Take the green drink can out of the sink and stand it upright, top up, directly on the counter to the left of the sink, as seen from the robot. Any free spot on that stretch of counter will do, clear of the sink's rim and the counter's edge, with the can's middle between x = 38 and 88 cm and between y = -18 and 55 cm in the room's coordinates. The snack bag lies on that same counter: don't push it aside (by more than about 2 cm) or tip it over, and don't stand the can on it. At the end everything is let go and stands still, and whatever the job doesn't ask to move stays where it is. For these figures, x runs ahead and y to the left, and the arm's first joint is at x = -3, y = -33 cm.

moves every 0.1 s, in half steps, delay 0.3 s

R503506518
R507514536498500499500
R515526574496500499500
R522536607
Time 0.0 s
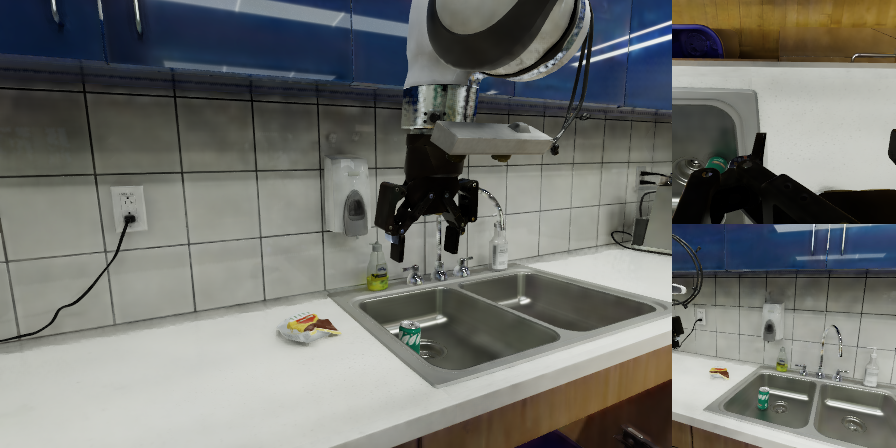C508 R530530365493599514409500458087e617439273

R527548639495498496500
R525554658494498495500
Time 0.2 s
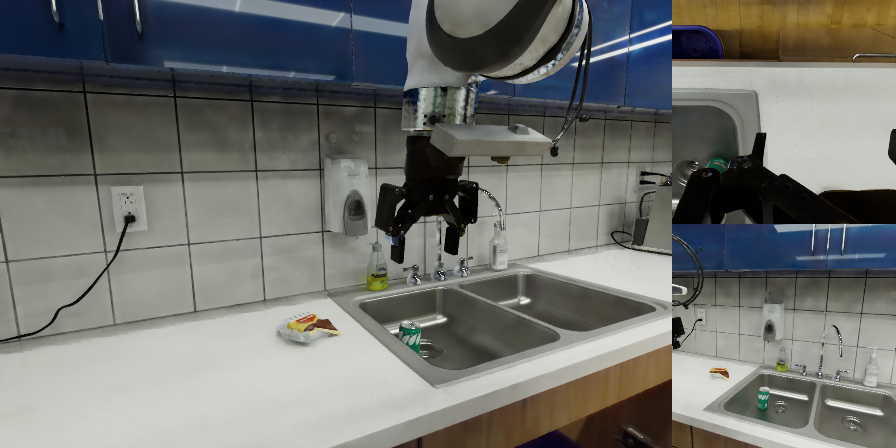C508 R531532367493599513409499459087e615438275

R522560668493498497500
R518562673493496497500
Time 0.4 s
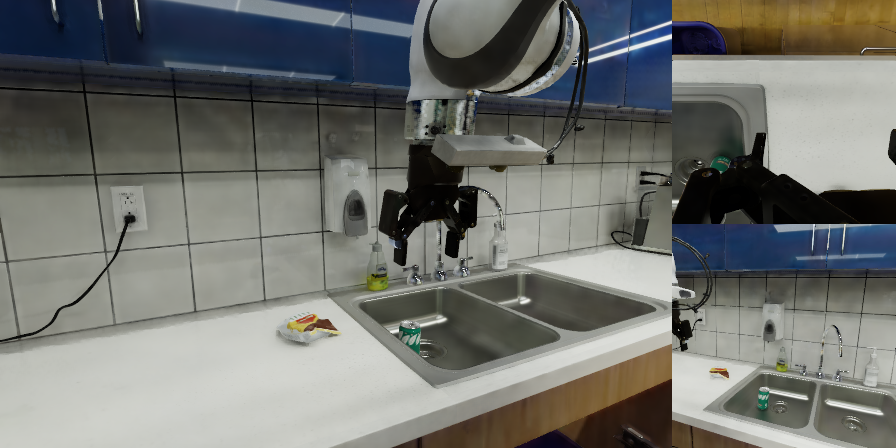C508 R534535375494599513409499460087e612436280

R519566674493496497500
R519568674494496495500
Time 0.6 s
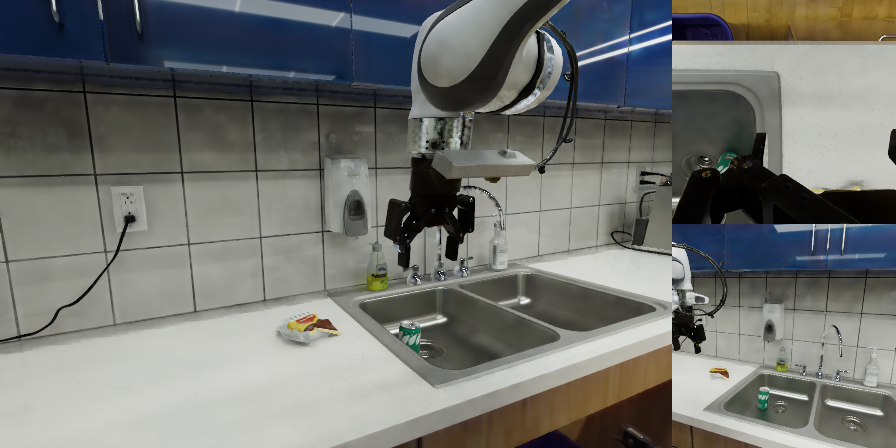C508 R537539385494599512408500460087e607433288

R519568674495496496500
R518570676495496496500
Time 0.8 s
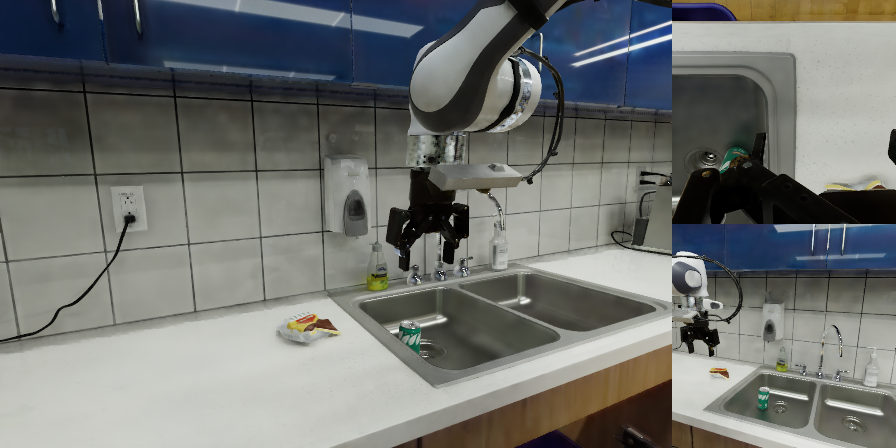C508 R539543397495599510408499460087e602431299

R519572674495496496500
R521574676495496496500
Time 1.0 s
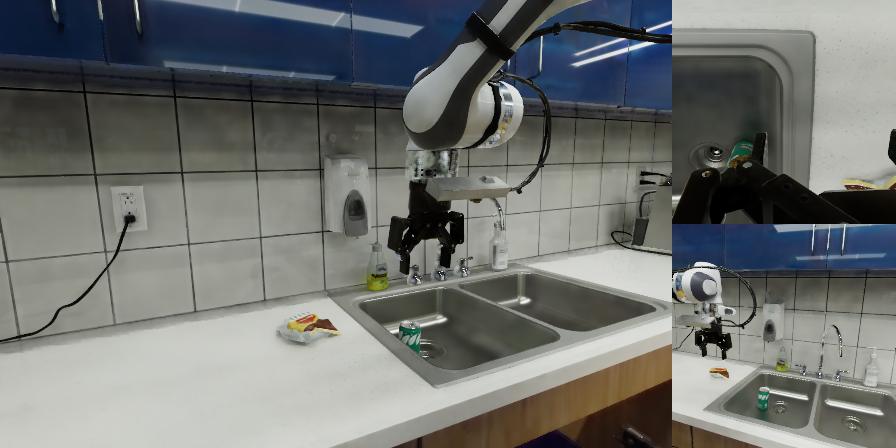C508 R541548408496600508408499460087e597431310

R521580676
R521582676497496498500
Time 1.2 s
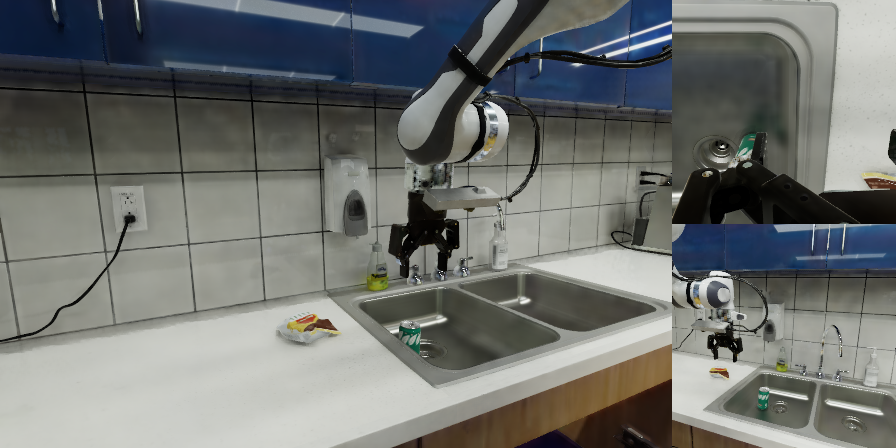C508 R543553419496600507408499460087e594433321

R522590671
R522594668497496498500
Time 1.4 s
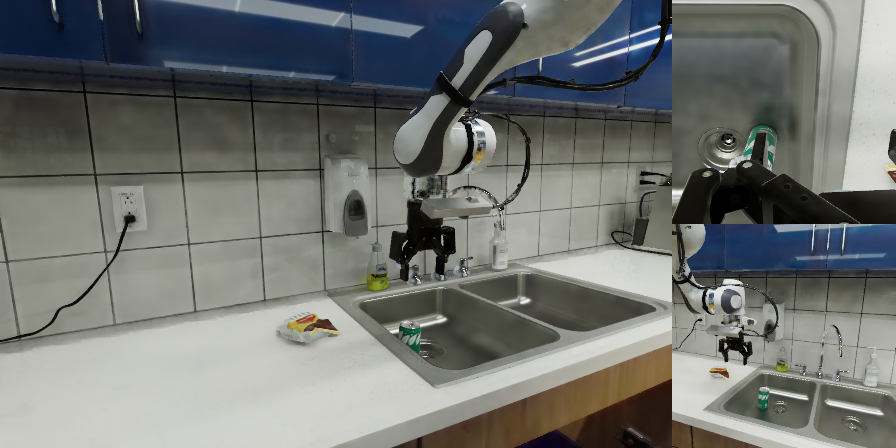C508 R545559430497600505408499460087e591436332

R520596651498496496500
R517596636497496495500
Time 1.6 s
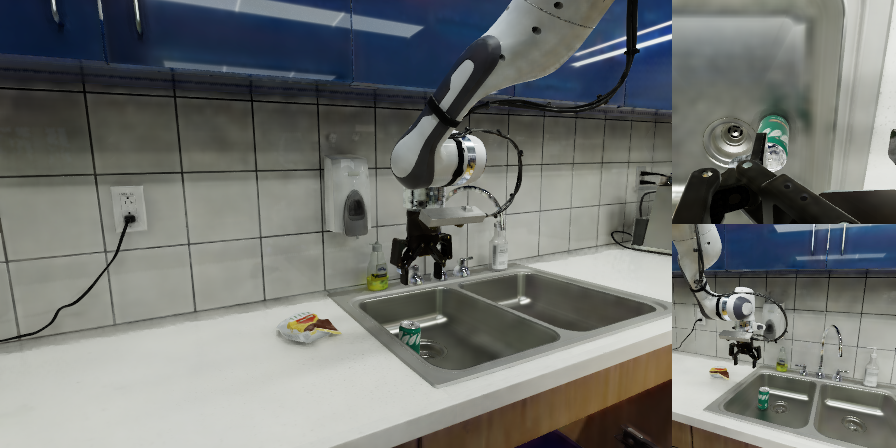C508 R547565440497600504408499460087e589440343

R512586607497496495500
R508576583495496496500
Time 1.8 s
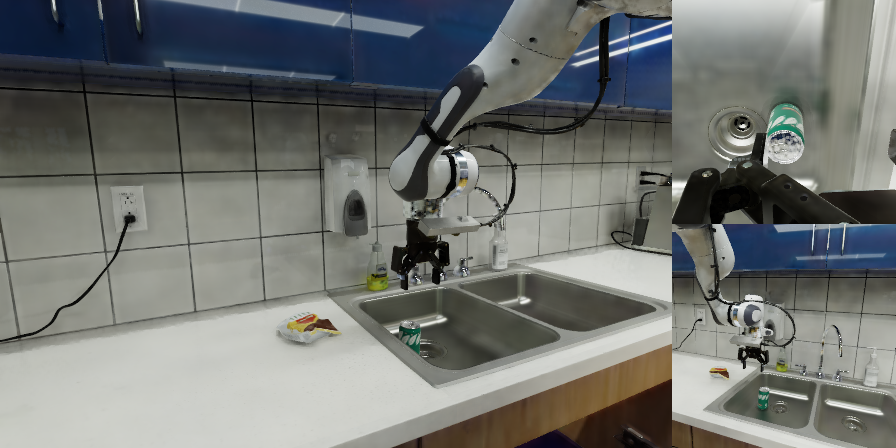C508 R549570448497600503408498460087e588445350

R506554556495498496500
R506536538
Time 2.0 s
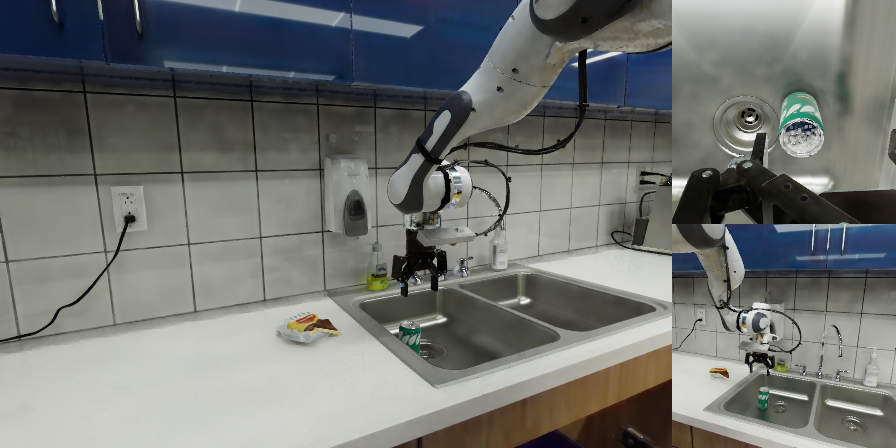C508 R550579458497600503408499460087e586453360

R506514525
R505500517
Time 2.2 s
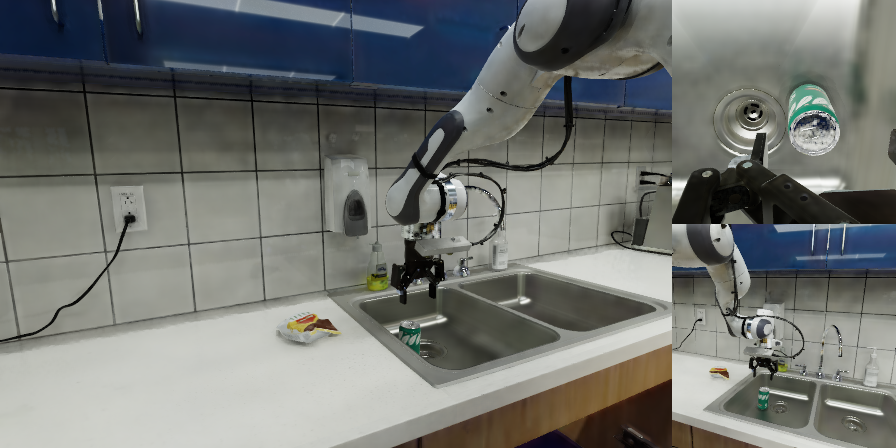C508 R550584461497600502408498460087e585457364

R507492513
R508488509
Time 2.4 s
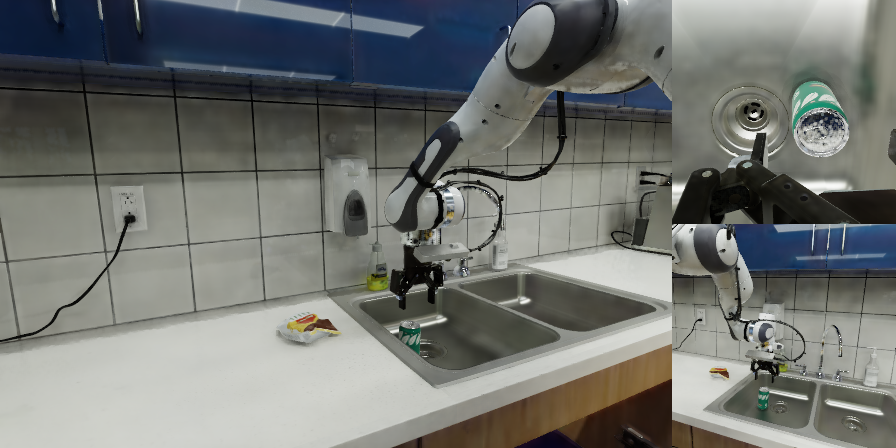C508 R550588463497600501408498460087e585460367

R507492508
R506496505
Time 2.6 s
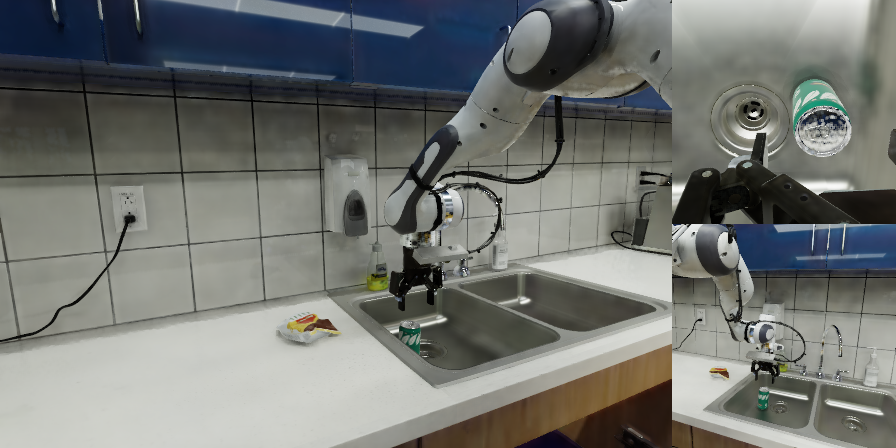C508 R550588464498600501408498460087e584461368

R504502501
R503504500
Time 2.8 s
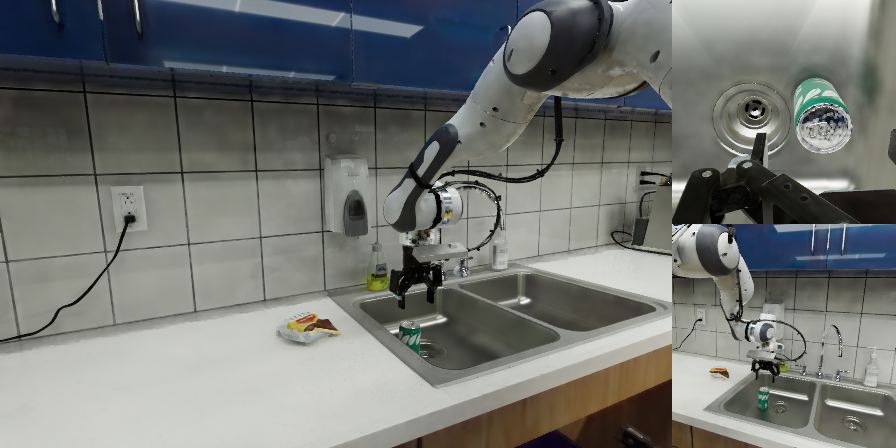C508 R550587465498600501409499459087e584461368

hold
hold
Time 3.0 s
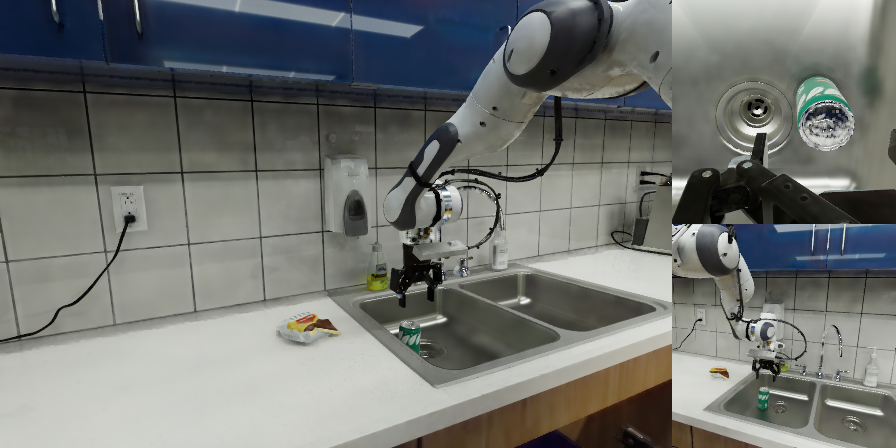C508 R551587465499600501409499459087e584461368

hold
hold
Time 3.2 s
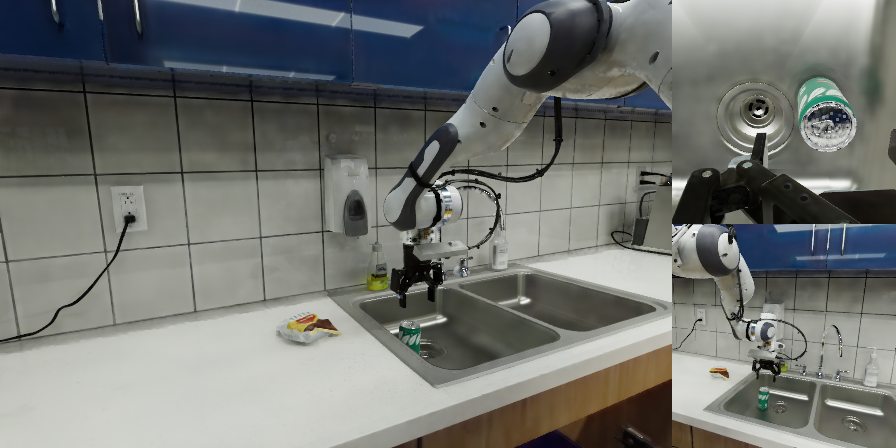C508 R551587465499600500409499459087e584461368

hold
R483500505
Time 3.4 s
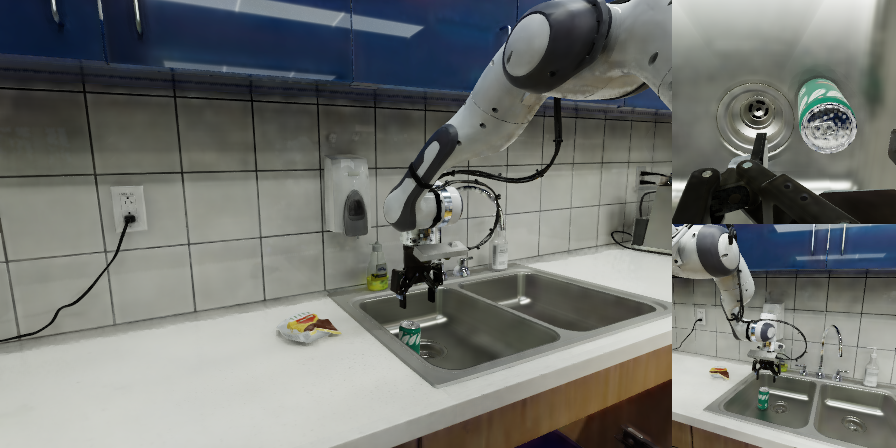C508 R551587465499600500409499459087e584462368

R468502511
R464510513500500503500
R466520511
R475536506498502503500
R482548503496502505500
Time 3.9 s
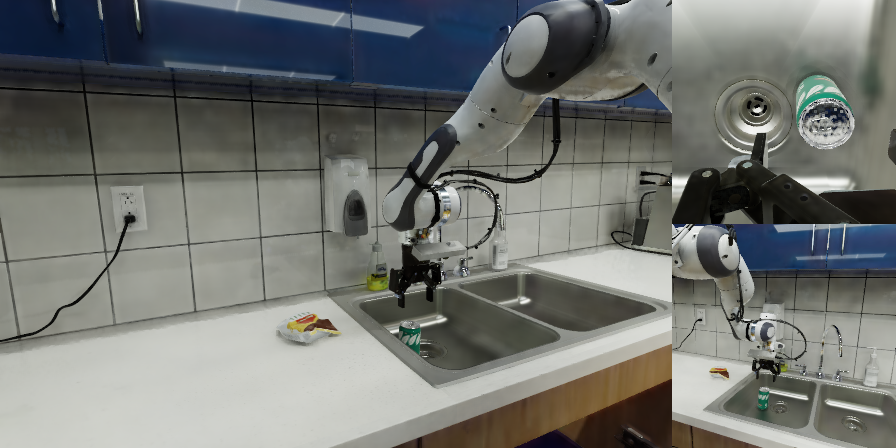C508 R550587466499600501409499458087e584462368

R486552504498504506500
R486552504498504506500
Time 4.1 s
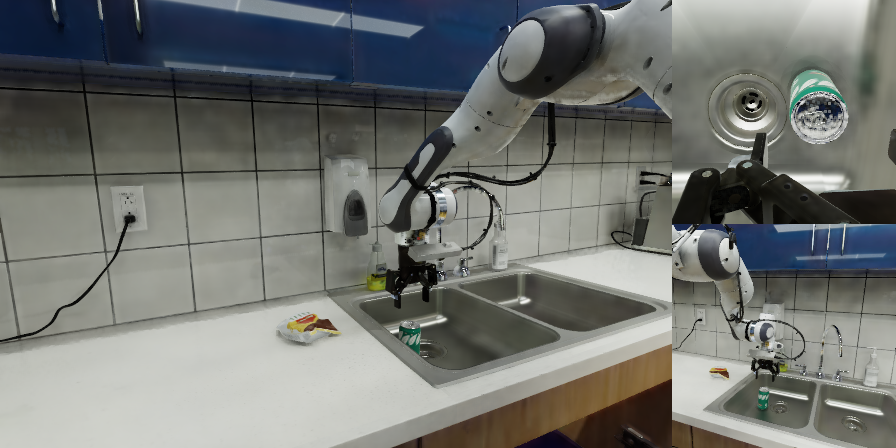C508 R547589467499600501410499457087e583464369

R485550509499504507500
R486548512501504508500
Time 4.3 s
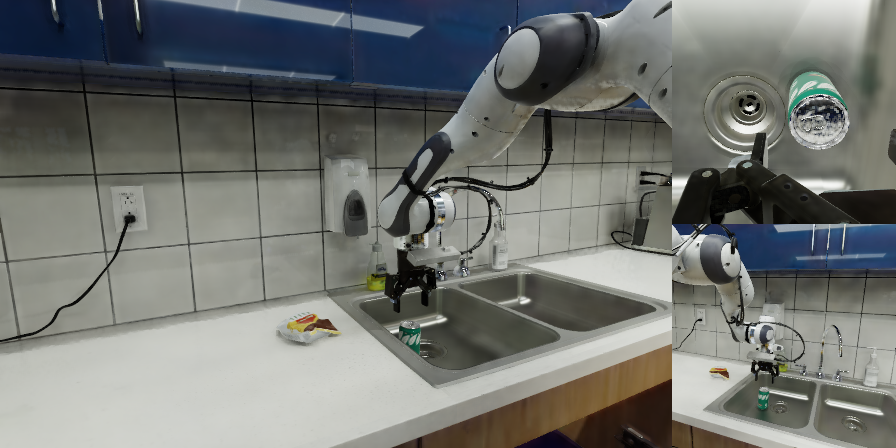C508 R547593466499600499410499457087e582466371

R484552513504504508500
R484556513504502508500
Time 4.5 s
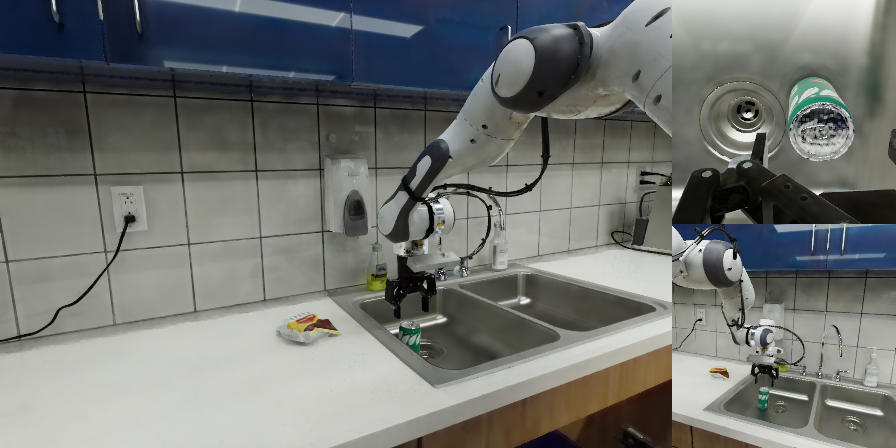C508 R547596466500600498410499457087e582468372

R483558512504502508500
R484558510504502508500
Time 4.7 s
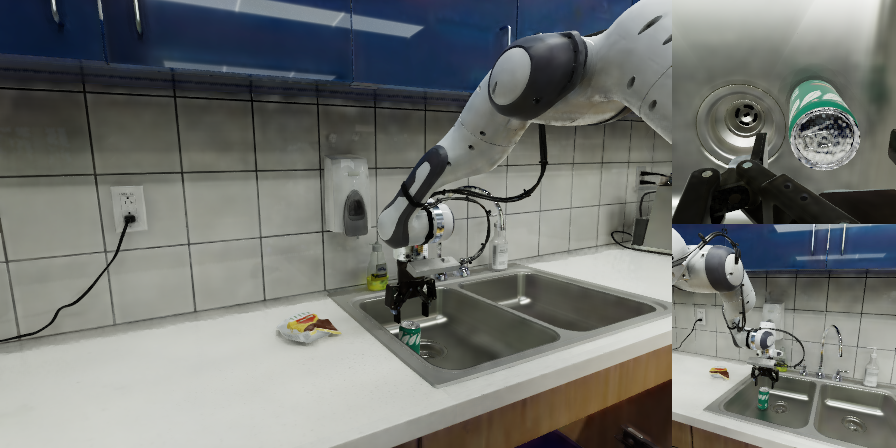C508 R547600466499600498409499458087e582470373

R484548510504502508500
R484538510504502508500
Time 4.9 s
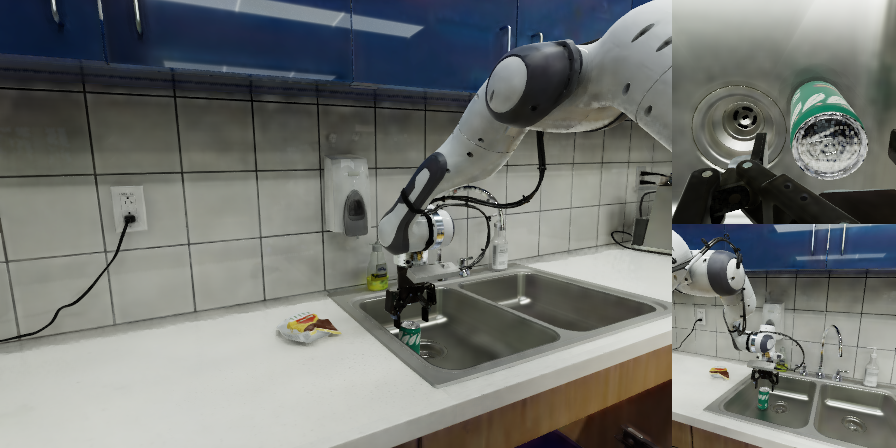C508 R547604466499600498409498458087e581473375

R486524512502502507500
R487514510502502507500
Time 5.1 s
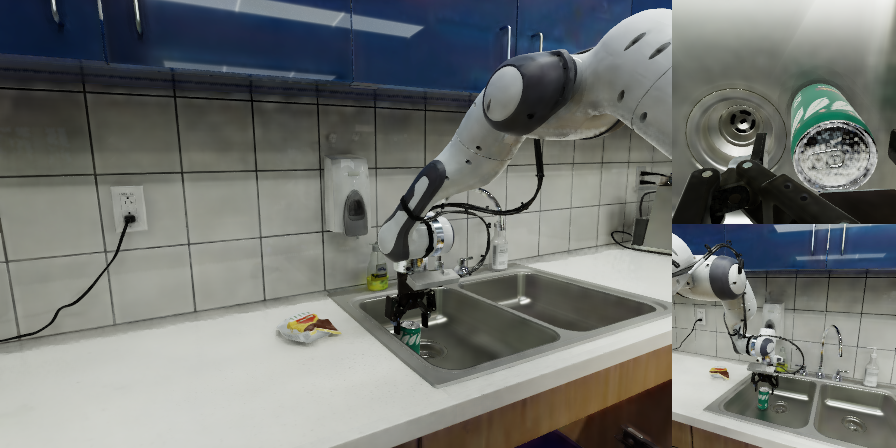C508 R547607466499600498409498458087e581475376

R487504507504502508500
R489498501502502507500
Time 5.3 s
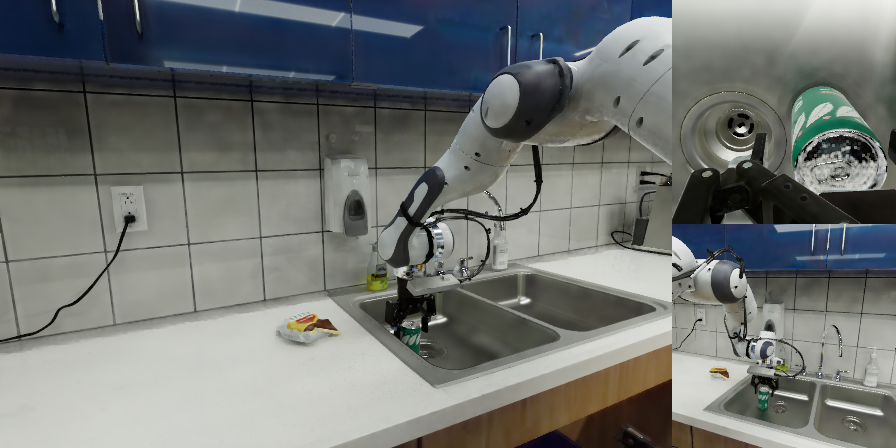C508 R547610466499600498410498458087e581476377

R489496501502502507500
R490496500502502507500
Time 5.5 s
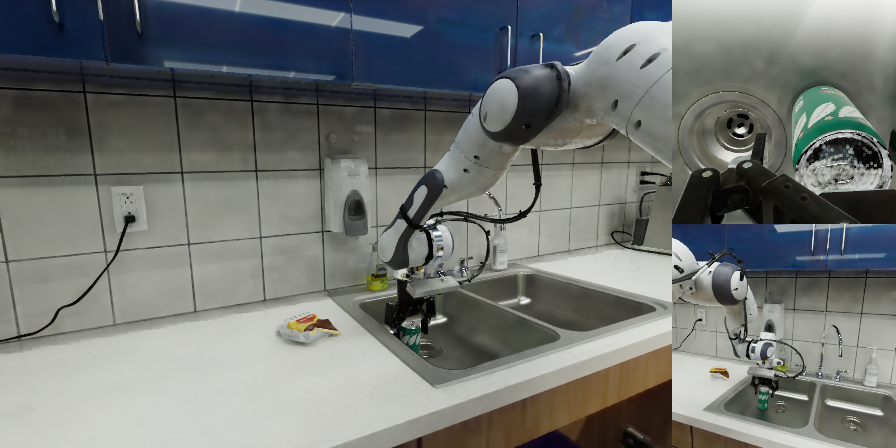C508 R547611467499600498410498457087e580477377

R490496500502502507460
R490496500502502507460
R490496500502502507460
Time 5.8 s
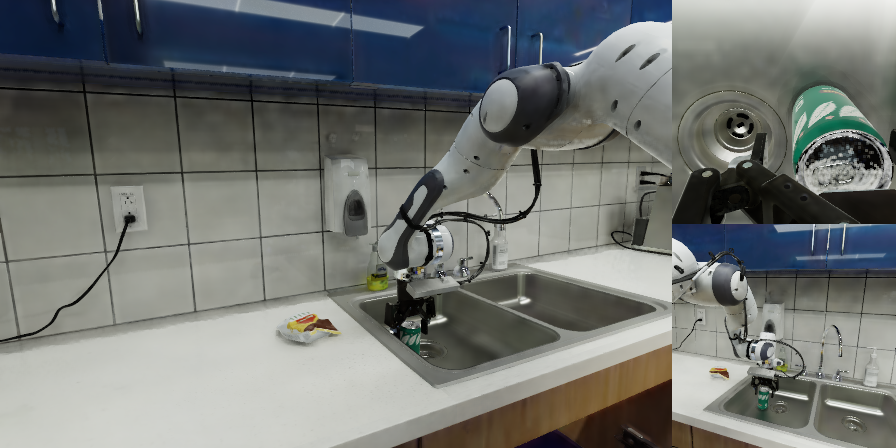C508 R547611467499600498410498457087e580478377

R490496500502504507460
R490498500502502507460
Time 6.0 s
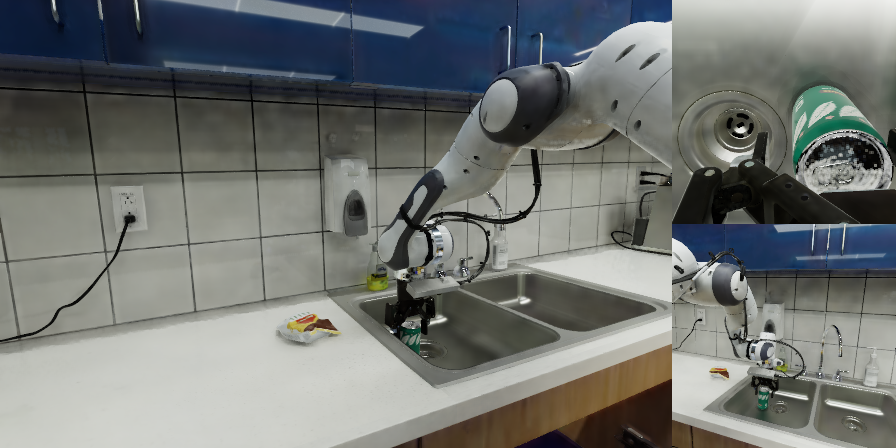C508 R547611467499600498410498457076e580478377

R494498498502502504460
R495498496502502504460
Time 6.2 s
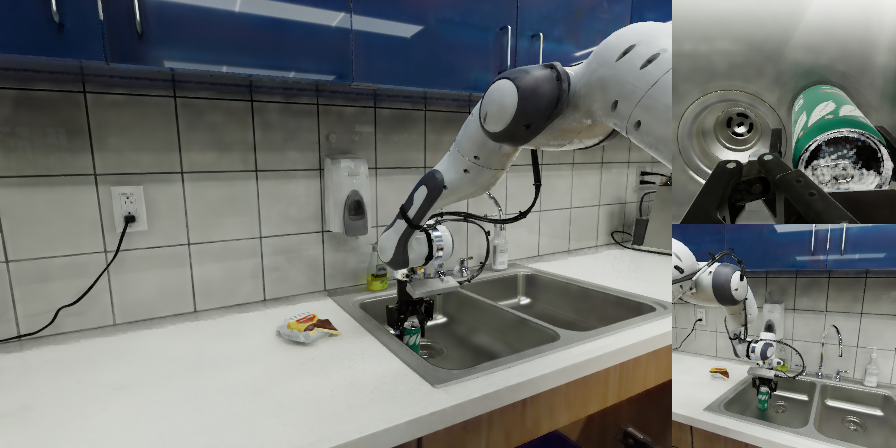C508 R547611467498600498410498458058e581478377

R497498495500502503460
R498498493
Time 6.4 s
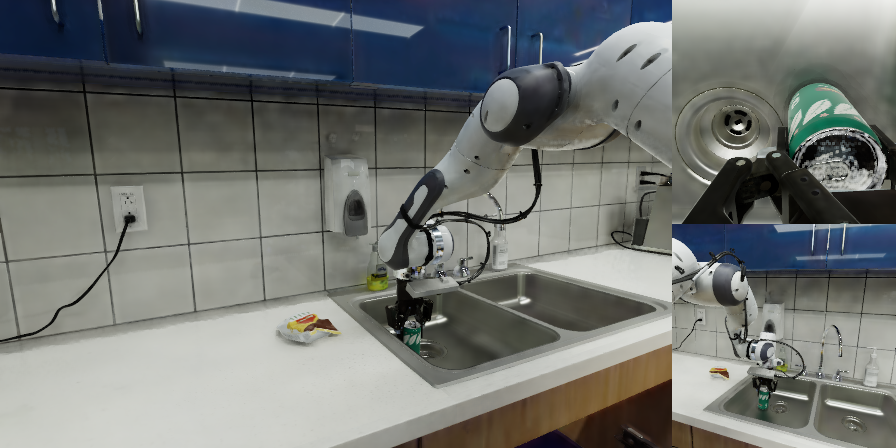C508 R546611468497600499409497458058e581478377

R499498492
R499500492
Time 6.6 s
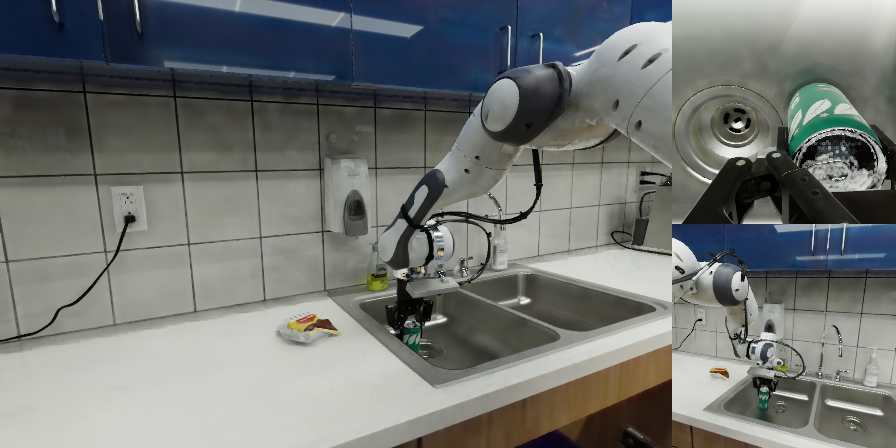C508 R546611468496600499409496458058e581478377

R499500492
R499500494
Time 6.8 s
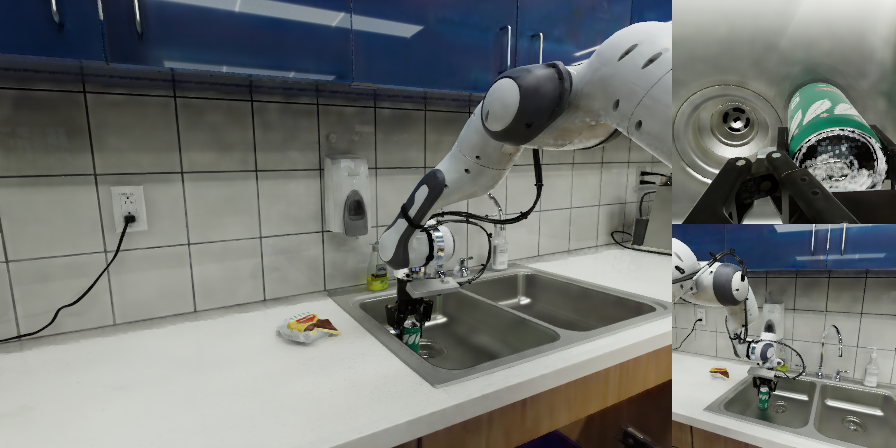C508 R546611468496600499409496459059e581477377

hold
hold
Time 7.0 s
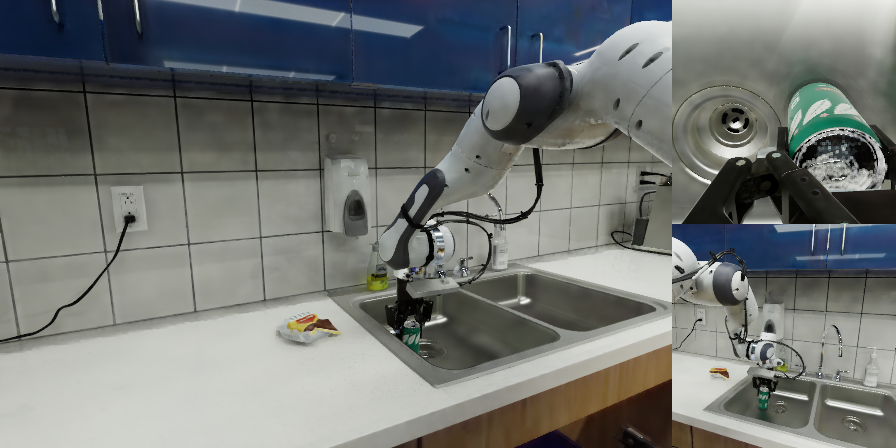C508 R546611468496600499409496459059e581477377

hold
hold
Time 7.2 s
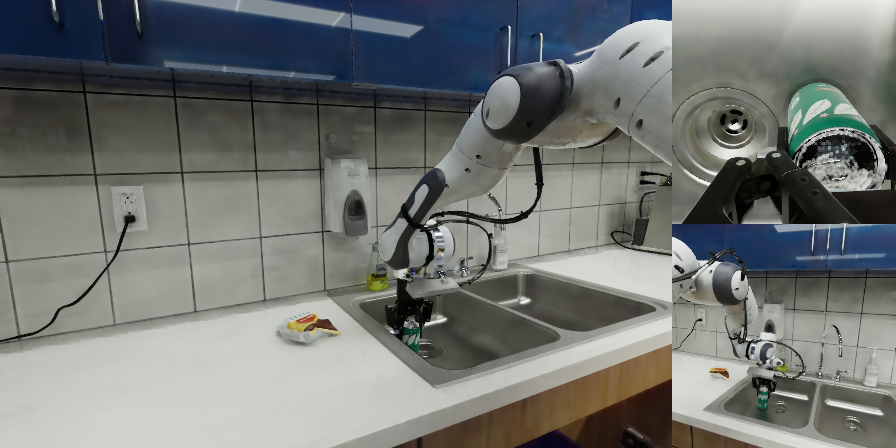C508 R545611467495600499409495459059e581477377

R503484500
R503470500
R501434498
R502400501
R500360497
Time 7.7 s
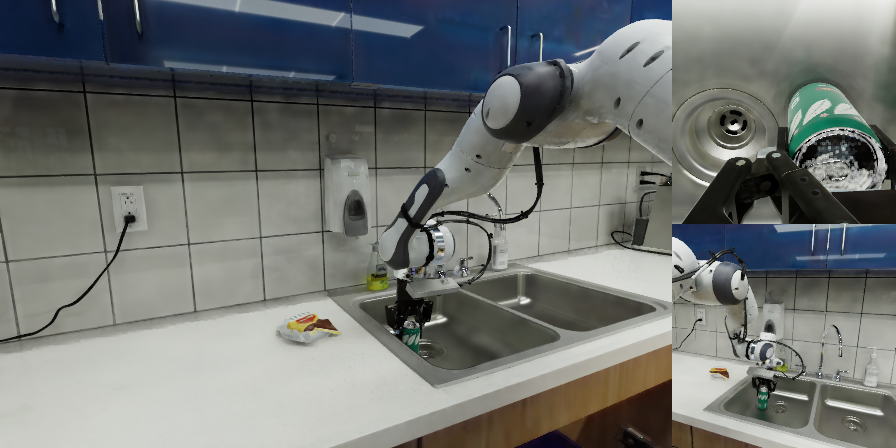C508 R546610467495600499409495459059e581476377

R501334493
R498322480
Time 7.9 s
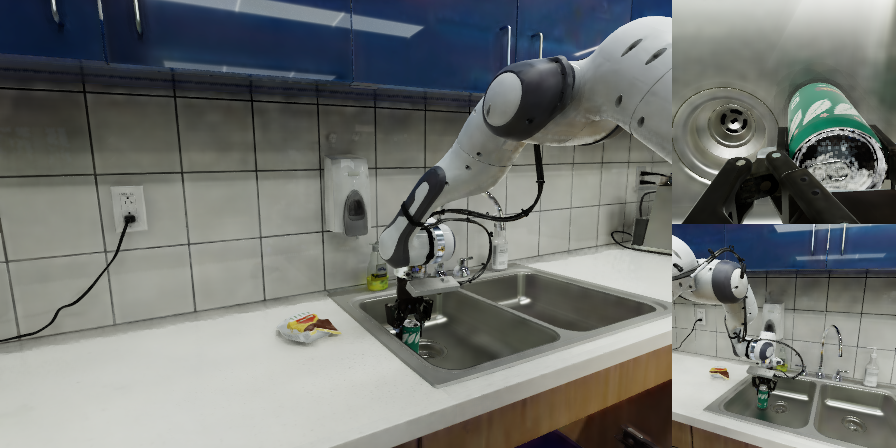C508 R545607467495600500409496459059e582474376

R495320471
R486330450498500496490
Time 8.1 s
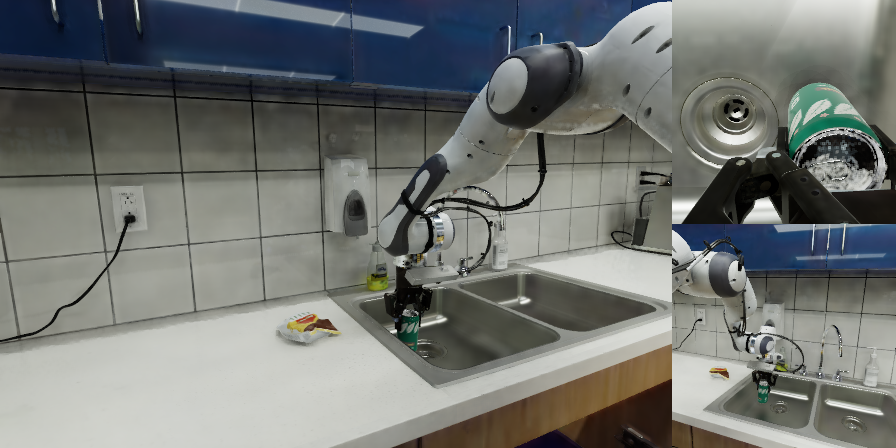C508 R545597468495600500409496459059e582469373

R477340436
R462362410
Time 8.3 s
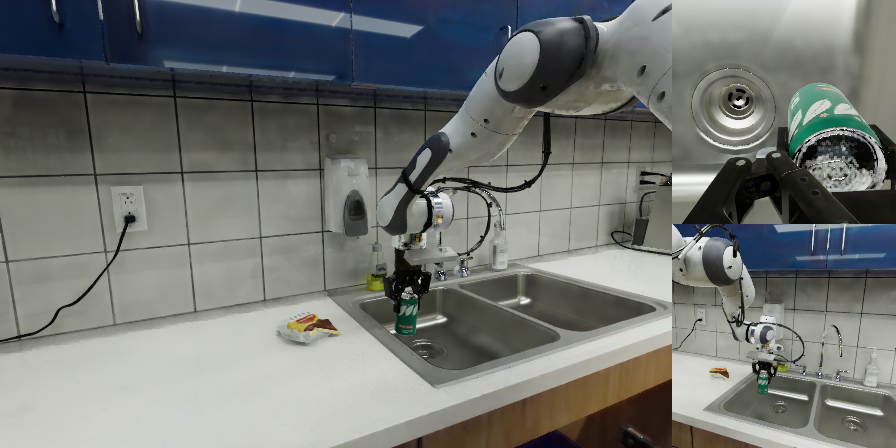C508 R544587467495600500409495458059e583464370

R451380392499504494490
R440408373501506496490
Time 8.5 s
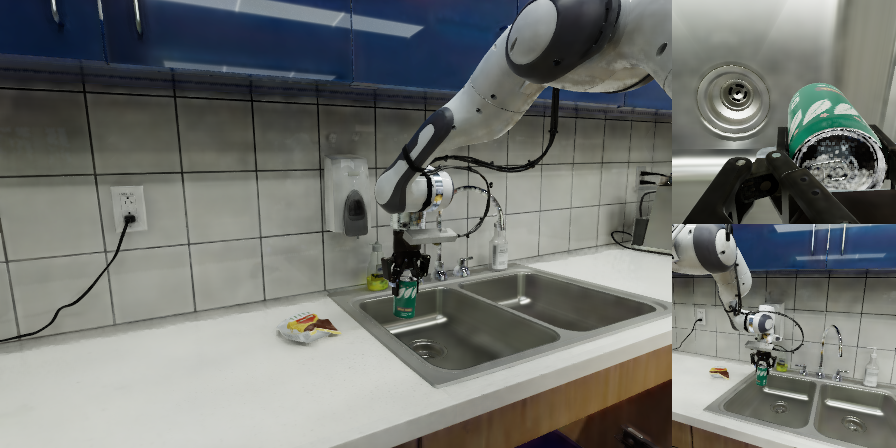C508 R542572464495600500410495457059e584456363

R438428363501506496490
R437452358502506494490
